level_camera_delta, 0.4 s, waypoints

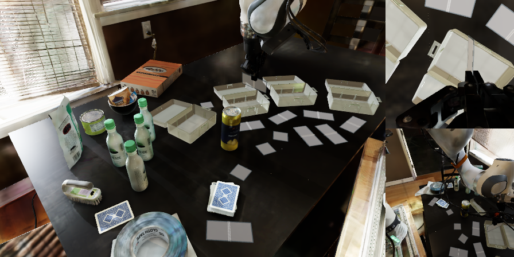R 214 384 814, 15 97 17, -71 22 -67, 5. Camera 546, -2 60 80, 100 3 0

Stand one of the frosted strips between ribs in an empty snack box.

R503527530485500512495
